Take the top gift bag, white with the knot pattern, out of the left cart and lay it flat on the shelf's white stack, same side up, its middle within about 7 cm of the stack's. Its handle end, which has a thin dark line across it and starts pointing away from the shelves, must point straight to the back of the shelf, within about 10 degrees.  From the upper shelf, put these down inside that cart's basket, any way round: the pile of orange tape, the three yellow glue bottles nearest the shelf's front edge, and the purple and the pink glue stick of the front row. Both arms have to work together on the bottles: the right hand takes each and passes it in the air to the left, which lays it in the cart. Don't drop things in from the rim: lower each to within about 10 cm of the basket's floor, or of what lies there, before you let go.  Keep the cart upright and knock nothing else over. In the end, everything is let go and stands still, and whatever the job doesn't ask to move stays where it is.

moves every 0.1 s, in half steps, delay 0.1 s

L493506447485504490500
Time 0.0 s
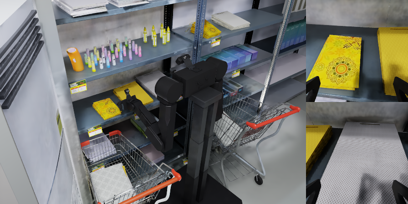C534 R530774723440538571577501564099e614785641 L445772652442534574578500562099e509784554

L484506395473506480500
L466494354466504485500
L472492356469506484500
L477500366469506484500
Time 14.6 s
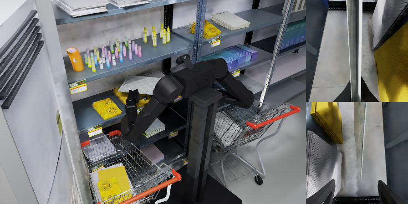C534 R549769700407497537503400499059e664756651 L470769689524500597503600499006e460763564

R504510495 L490518596499518507494
R504510495 L478514542495500506494
R503508497 L480508499498496506494
R503504500 L483506499498498506494
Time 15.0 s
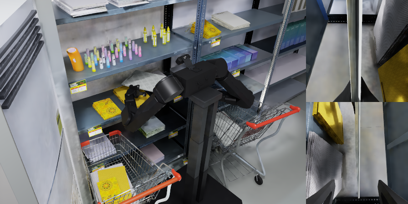C534 R549770699407498536502400499059e664756651 L471770705536499593502600501006e460761584

L490504499
L490502499
L492500501
L494498500
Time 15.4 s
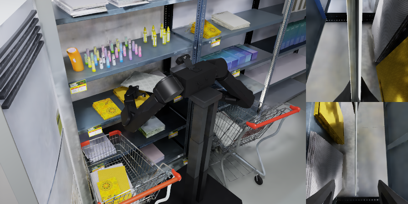C534 R550770699407499536501400499059e664755651 L470772705536500593500600500006e460761584

L497496503
L497494503
L497494503
L497494503
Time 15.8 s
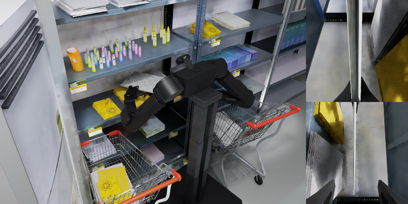C534 R550770699407499536501400499059e664755651 L470772705536501593500600499006e460761583

L499496502
hold
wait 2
R470500501500502500500
R440502500500506500500
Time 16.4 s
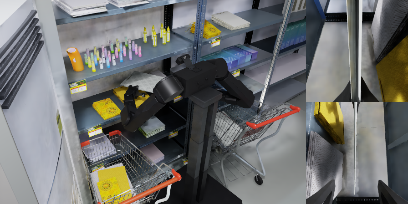C534 R550771699407500537499400499059e663756651 L470771705536501593499600499006e459760584

R432488497499504507500
R432476500500504513500
R442484504500504506500
R441482505499504507500
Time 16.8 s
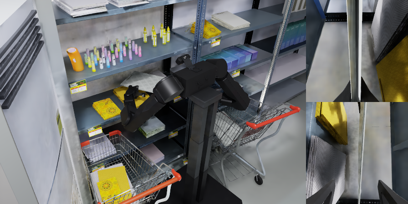C534 R540773699408502540498400500059e657762652 L470771705536501593499600499006e459760584

R455480504501502508500
R462484505500500506500
R468490510
R468486510500500506500
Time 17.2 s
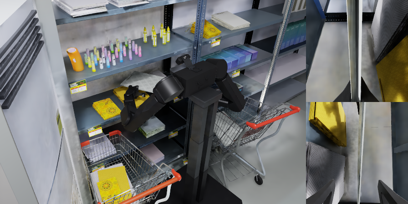C534 R534772700409502541498400500059e651766654 L470771705536501593499600499006e459760584

R469486508502500507500
R472490505
R472490508
R472488508
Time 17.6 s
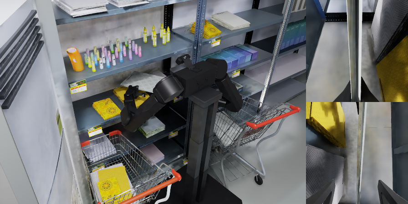C534 R531772702409501541498400499059e648768656 L470771705536501593499600499006e459760584

R476488506
R482488503499502504460
R486488501499502504460
R486484498499500507460
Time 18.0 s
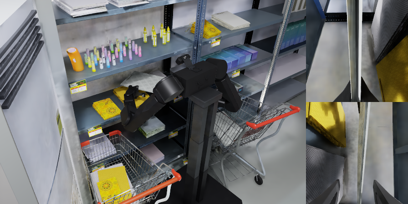C534 R529773703409502542498400499036e647769657 L470771705536501593499600499006e459760584

R486482498499498507475
R486486498500500506493
R489488501
R491490498
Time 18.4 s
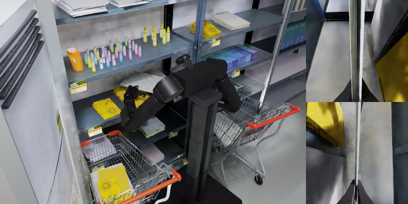C534 R528772703409500542499400500003e646769656 L469771705535501594499600499006e459760583

R493492499
R496496499 L504502501
R497496500 L506502500
L506504500
L506504500
L506504500
L506502500
L506504500
L506502500
L504502501
L504500501
L504500501
L504502501
L504500501
L504500501500500500540
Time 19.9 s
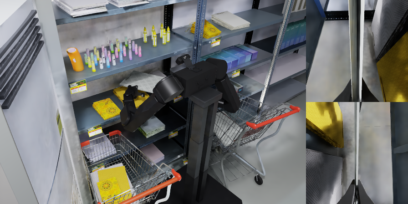C534 R528771703409500542500400499003e645770656 L468771705535501594499600500006e459760584

L504500501500502500540
L499496502500500500536
R506502502 L481494497500494500516
R506502502 L481496497
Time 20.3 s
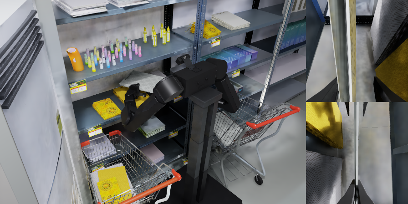C534 R527771703409499542501400499003e644770657 L472772705538501593499600499047e460760584

R504504501 L488494495
R504506501 L487494497
R503504500 L490496497
L496500499
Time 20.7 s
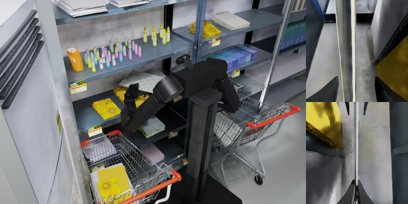C534 R527771703409499542501400499003e644770657 L470772705536501593499600499048e459760584

hold
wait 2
R513504519500514500497 L482500456
R523508538500528503497 L465500411
R528522542502534504497 L453502379498496496540
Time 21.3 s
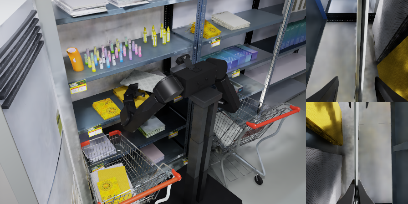C534 R529770706412498547501400498003e644771656 L468770701536500593499600500048e458760580

R526544535499536504497 L459504377495494491540
R528570539499540502497 L476478386497492479538
R529584543499544502497 L476458389496488468518
R526588537496538502497 L474450384493484465508
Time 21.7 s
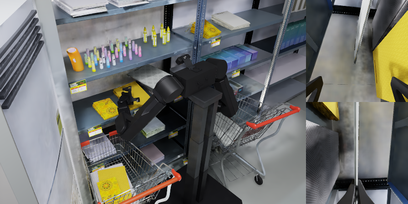C534 R534776715428492569505400493003e639775648 L458768678529499596513599497095e455756556

R520586530496530499497 L476448386492482462500
R513570522498520499497 L477442387494482461500
R506556518497514500497 L476442389494482461500
R497544513500508500497 L471436395494482464500
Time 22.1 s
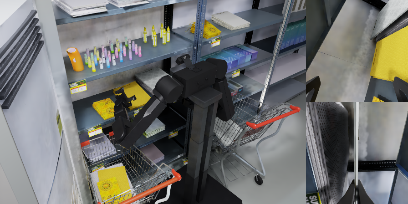C534 R539790719442493581504400494003e633779642 L450757656513497599544590497098e456747533

R494538508 L467432402494482464500
R493528502 L461424415497482463500
R492514501 L456420421497482463500
R492498501499500502527 L450412435498482465500
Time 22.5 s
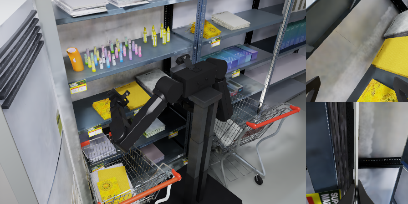C534 R540797721445493583503400494003e630780642 L440742638497497600570571504098e457731515

R490494499500500503527 L447410442499482467500
R490492499500500503521 L440400447503482469500
R490496499 L437402450501480467500
R492494501 L433398452501478467500
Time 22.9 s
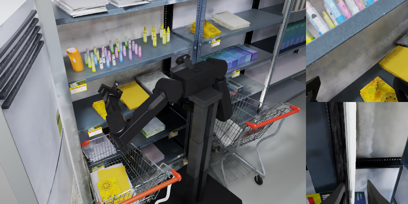C534 R539797721445493583504400494029e630780642 L428722626482499598586548516098e458713505

R497498500 L433394452504478467500
R517502470 L427400457506478471500
R539506441 L420410462505478473500
R554514417 L406424478503476474500
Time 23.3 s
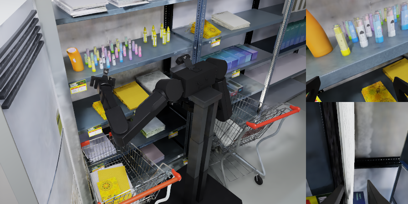C534 R540796720445491583505400493029e631780640 L417702618471503596593523528098e460707502

R559522408 L399418493505478481500
R533508445 L396428515504480485500
R514500478 L390446525502478486500
R501496496 L392464532497480487500
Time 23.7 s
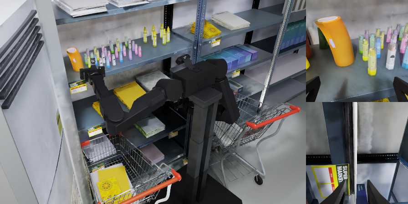C534 R548799707445494583504400495029e639777631 L401687620461504592592506539098e455691507

R503496497 L391462534498480490500
R503498497 L420494514495486493500
L451518493493490499500
L473522480498492499500
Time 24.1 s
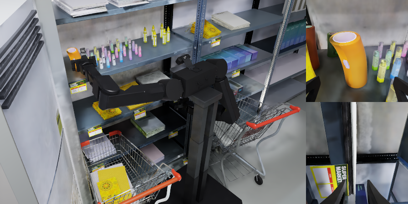C534 R548798707445493583504400495029e639777631 L389678628455506589589501545098e450666519

L479520485496494499500
L482518487
L482516487
L485512490
